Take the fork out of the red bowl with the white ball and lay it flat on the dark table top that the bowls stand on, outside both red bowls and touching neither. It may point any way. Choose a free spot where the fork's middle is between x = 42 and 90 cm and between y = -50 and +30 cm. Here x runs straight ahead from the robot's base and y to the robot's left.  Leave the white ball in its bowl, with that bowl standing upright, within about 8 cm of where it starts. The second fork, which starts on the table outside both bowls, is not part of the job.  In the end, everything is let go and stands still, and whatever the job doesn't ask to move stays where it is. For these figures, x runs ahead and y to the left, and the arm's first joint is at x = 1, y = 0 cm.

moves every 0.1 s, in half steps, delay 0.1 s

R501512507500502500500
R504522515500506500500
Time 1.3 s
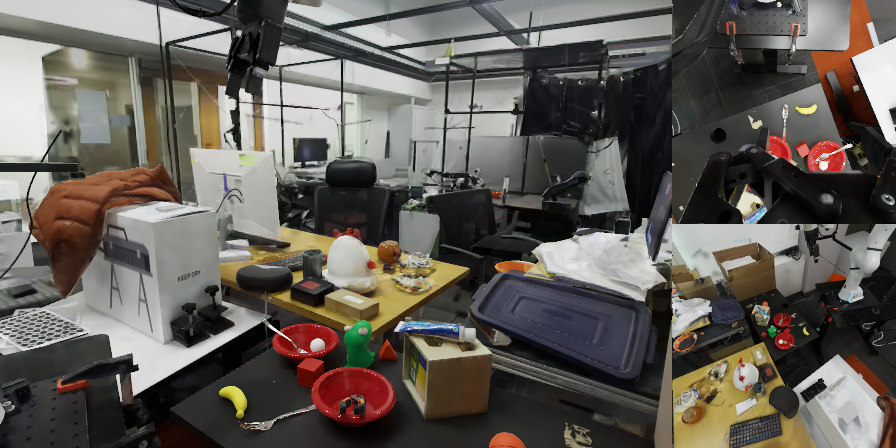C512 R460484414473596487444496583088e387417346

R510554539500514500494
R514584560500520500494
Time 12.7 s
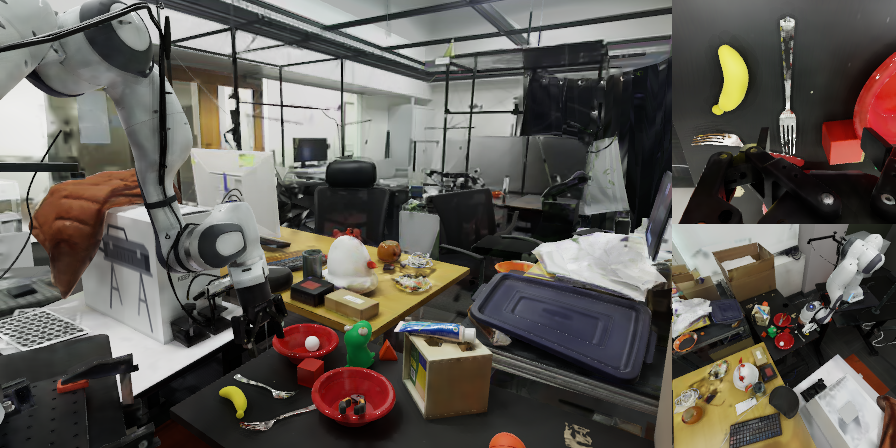C512 R460619456521597492553496584087e399463416

R484444467490494502500
R485458470490494502500
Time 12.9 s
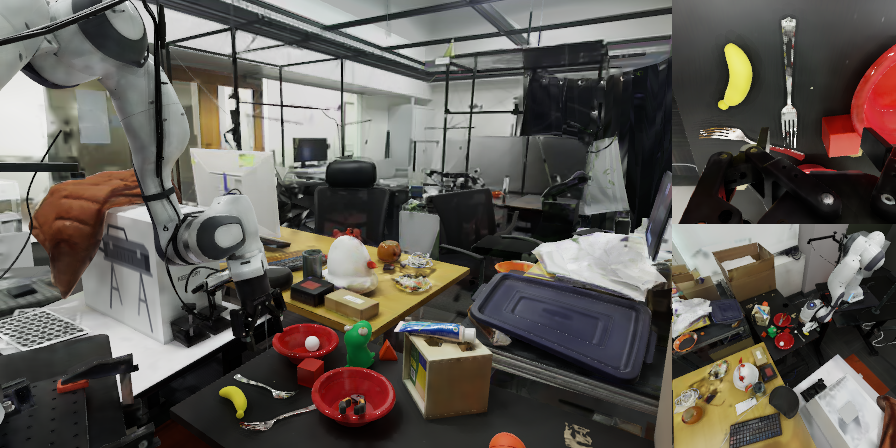C512 R460615455520598492554496584087e398461415

R487466470490494502500
R486472472490494502500
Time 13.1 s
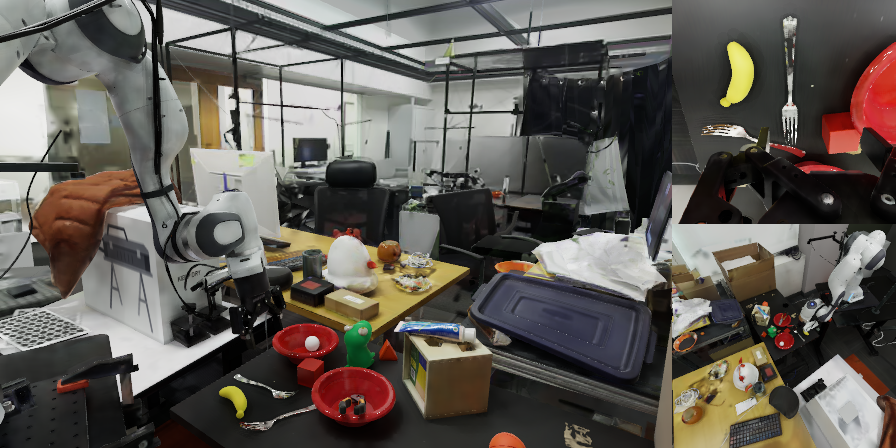C512 R460614455520598491554496584087e398459414

R487474475490494502500
R487472475492494503500
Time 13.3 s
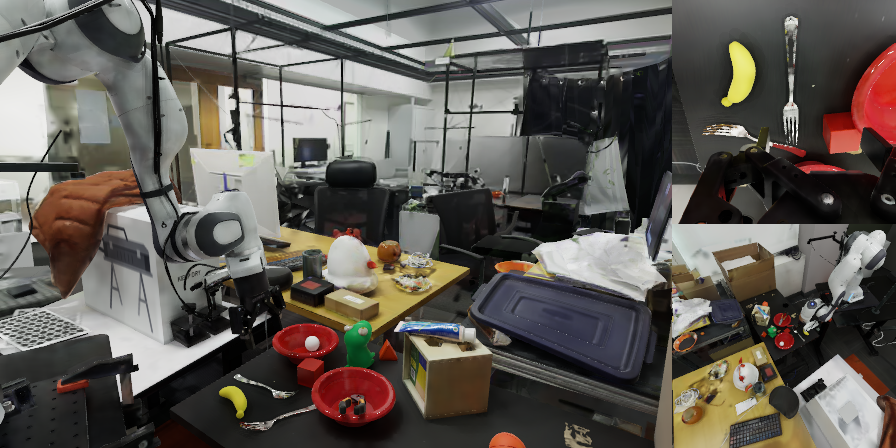C512 R460614454520598491553496584087e398459414

R489472476492496503500
R489474480493496501500
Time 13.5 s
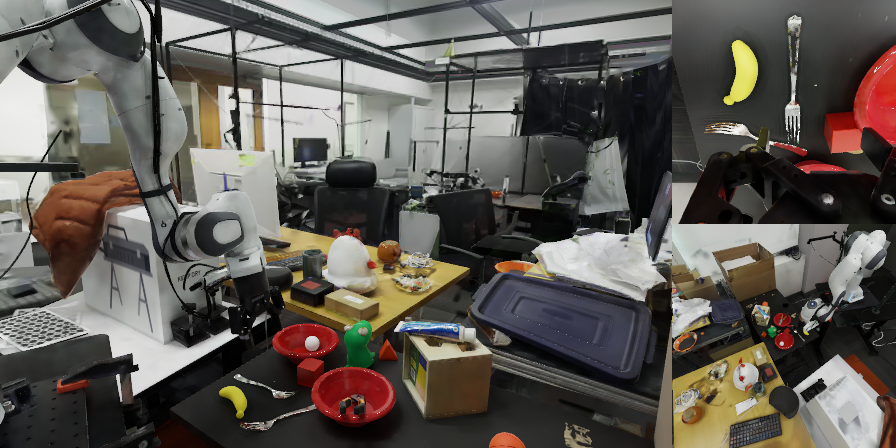C512 R459614454520597490553498585087e397459414

R490480487
R494488493
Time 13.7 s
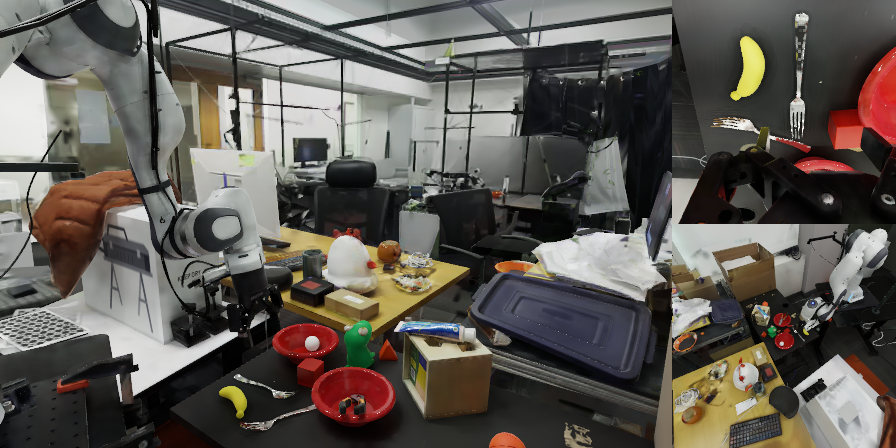C512 R459611452520597489552499585087e396457413

R497498497
R503504499
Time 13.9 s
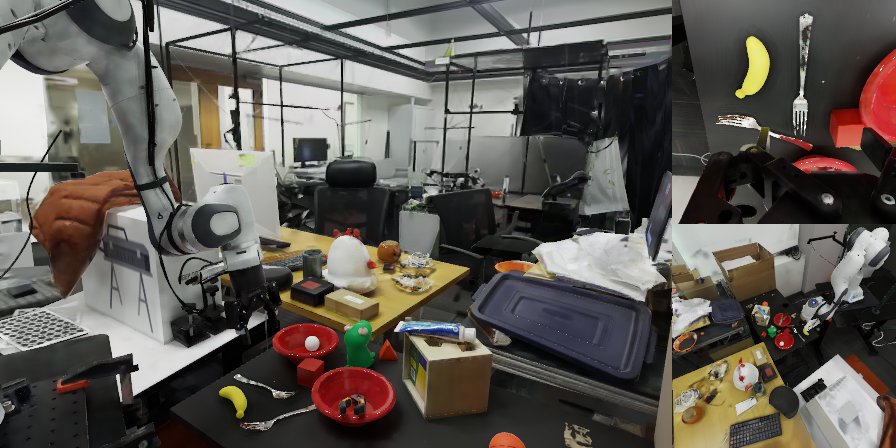C512 R458610451520597488552500586087e396455412

R506506501
R505506504
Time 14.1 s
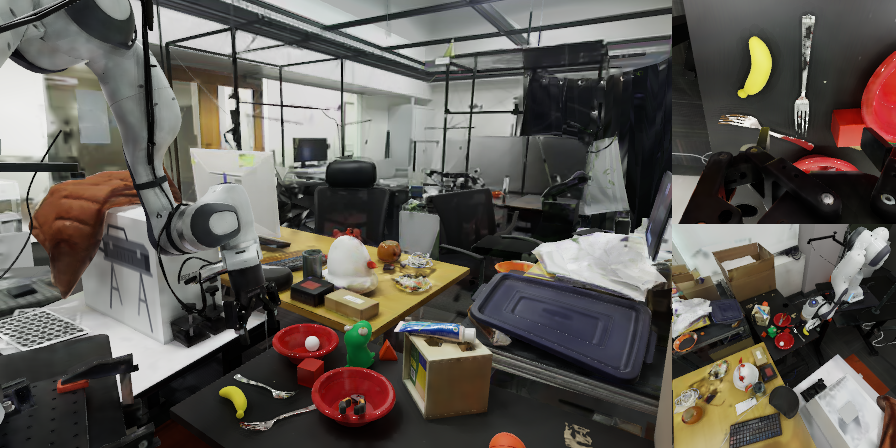C512 R458610451520597488551500586087e395455412

R505506504
R505506504
R505506504
R505506504
R505506504
R505506504
R505506504
R504504506
R504504506
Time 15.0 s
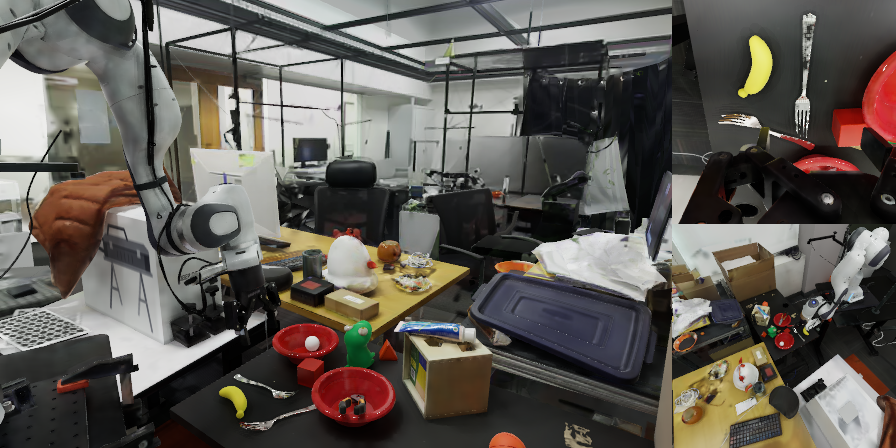C512 R458610451520597487551501586087e395455412

R504502506
R503502503
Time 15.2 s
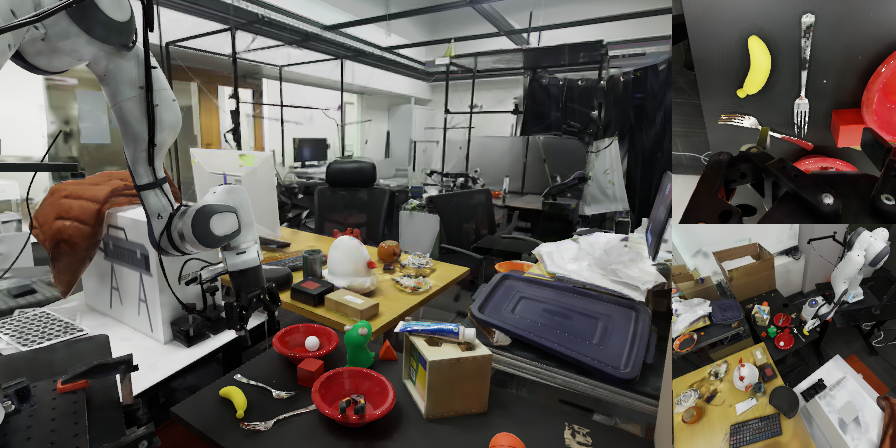C512 R458610451520597488551500586087e395456413

hold
hold
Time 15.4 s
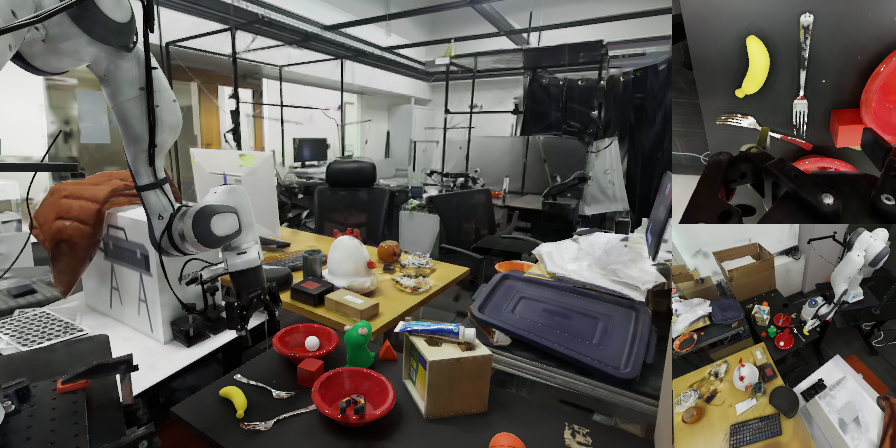C512 R458611451520597488551500586087e395456413

hold
hold
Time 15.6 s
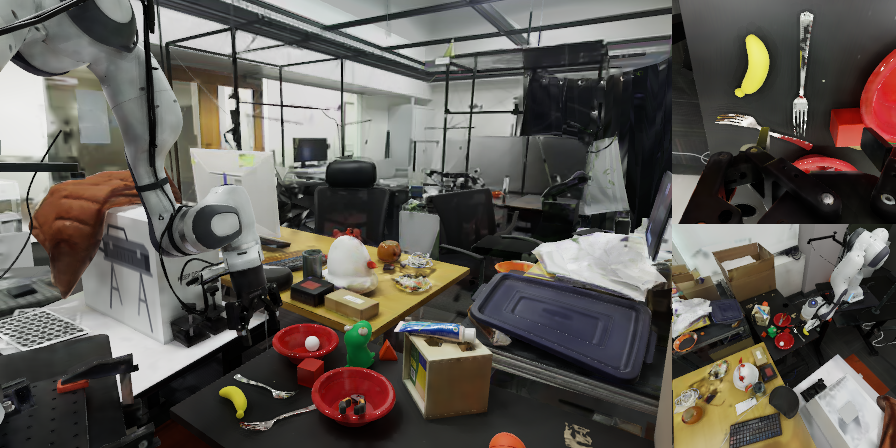C512 R458611451520597488551500586087e396456413

hold
hold
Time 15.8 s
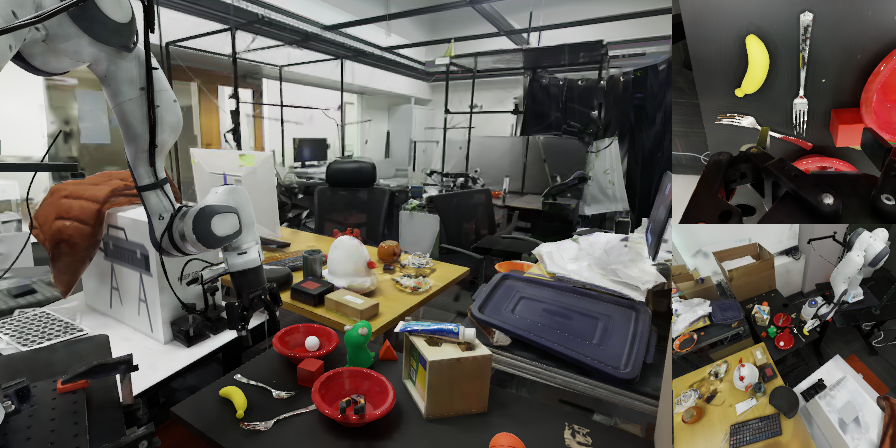C512 R458611451520597488551500586087e396456413

hold
hold
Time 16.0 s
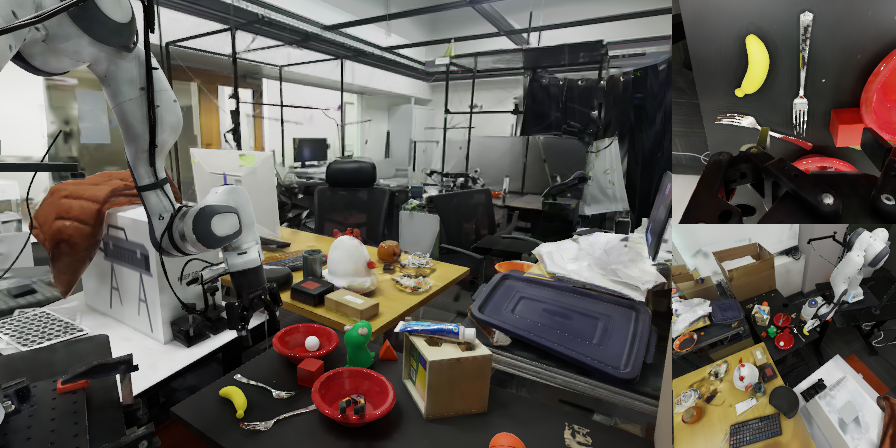C512 R458611451520597488551500586087e396456413

hold
hold
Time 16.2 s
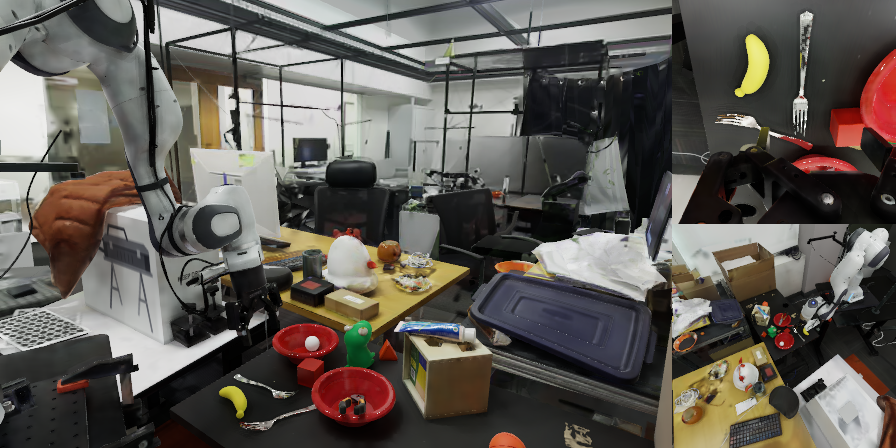C512 R458611451520597488551500586087e396456413

hold
hold
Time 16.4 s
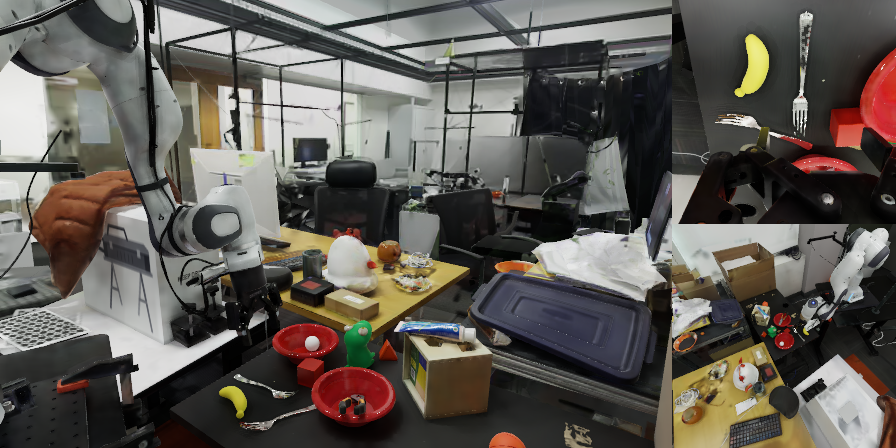C512 R458611451520597488551500586087e396456413

hold
hold
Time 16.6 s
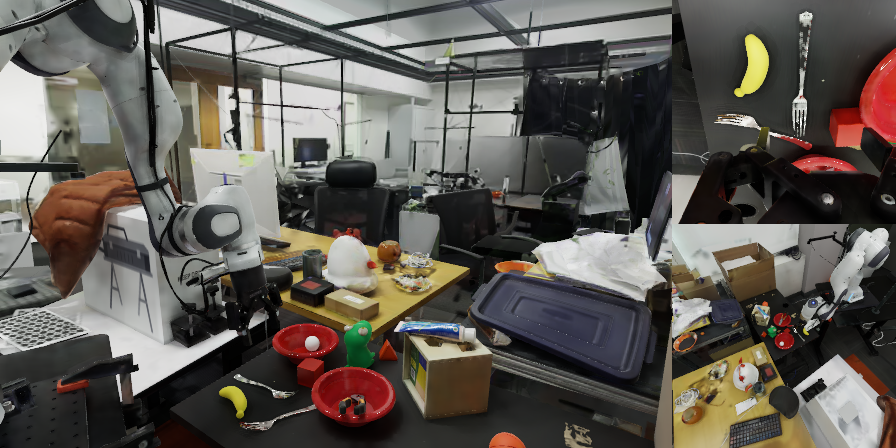C512 R459611452520597488551500586087e396456413

done
